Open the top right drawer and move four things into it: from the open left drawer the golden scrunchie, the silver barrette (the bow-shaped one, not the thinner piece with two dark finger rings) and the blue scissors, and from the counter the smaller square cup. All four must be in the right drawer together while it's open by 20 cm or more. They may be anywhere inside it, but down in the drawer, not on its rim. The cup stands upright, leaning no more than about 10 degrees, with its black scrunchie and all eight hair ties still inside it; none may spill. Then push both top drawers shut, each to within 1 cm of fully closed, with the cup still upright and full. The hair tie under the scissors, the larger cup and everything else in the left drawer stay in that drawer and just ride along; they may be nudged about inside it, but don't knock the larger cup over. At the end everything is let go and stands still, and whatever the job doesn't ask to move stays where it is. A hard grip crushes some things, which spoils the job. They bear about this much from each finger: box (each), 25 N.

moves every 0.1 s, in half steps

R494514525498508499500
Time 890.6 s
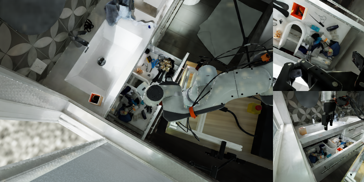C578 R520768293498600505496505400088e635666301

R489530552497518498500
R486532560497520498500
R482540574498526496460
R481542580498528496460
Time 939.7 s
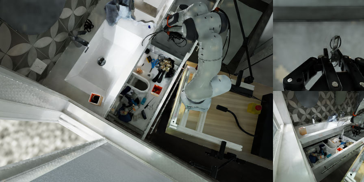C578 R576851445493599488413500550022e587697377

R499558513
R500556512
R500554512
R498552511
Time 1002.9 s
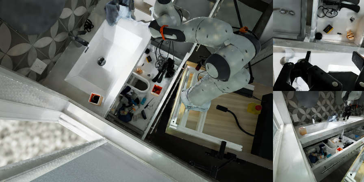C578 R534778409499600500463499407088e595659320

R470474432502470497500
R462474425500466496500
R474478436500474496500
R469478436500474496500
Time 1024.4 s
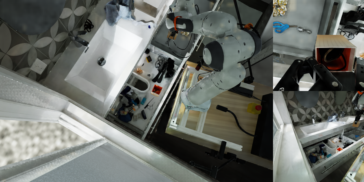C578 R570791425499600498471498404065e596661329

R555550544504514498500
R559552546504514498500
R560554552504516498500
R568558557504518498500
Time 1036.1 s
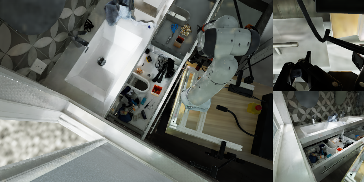C578 R607825392468593517448498415088e596664338

R464500532
R454500535
R447500540502500504500
R428500552503500507500
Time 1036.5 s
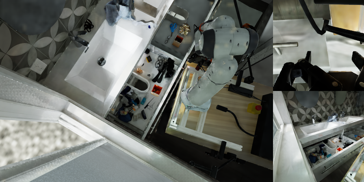C578 R605825394470594518447499415088e594664338

R410500561505500510500
R416502559504500512500
R399500567506498513500
R388500574505496515500
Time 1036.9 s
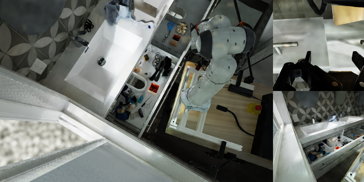C578 R598825397469593520446500416088e591665339

R380500578506498518500
R371500582506498518500
R363500587506498520500
R363500587506498520500
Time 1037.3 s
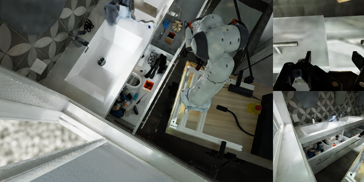C578 R587825403466592522446500416088e587666341

R361500587506498520500
R361500587506498520500
R363500587506498520500
R364500585506498520500
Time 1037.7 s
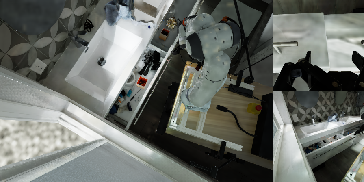C578 R574825411462589523447500415088e581669343

R364502585506500520500
R367502584506500520500
R367502584506500518500
R364502585506500518500
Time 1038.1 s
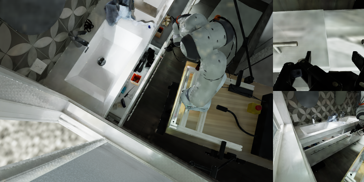C578 R561825418458587526447499415088e576671345

R367502584506500518500
R368502583506500518500
R375502580506498518500
R397502567504498517500
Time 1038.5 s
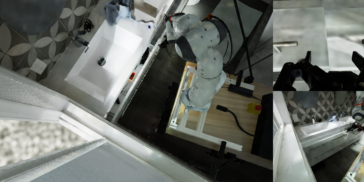C578 R549824425454585527447499415088e571674346

R404504563503500514500
R416506556501500510500
R424510549499500509500
R437512541500500507500
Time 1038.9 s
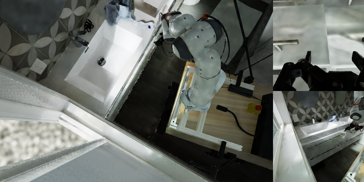C578 R541823429452583528447498415088e568676347

R443514538
R447514535
R447514535
R447514535
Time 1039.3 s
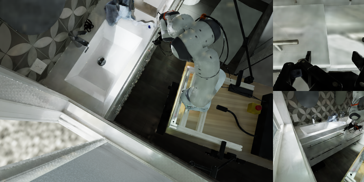C578 R539823431451583528448498415088e567677348

R447514535
R444514536
R447514535
R451514533
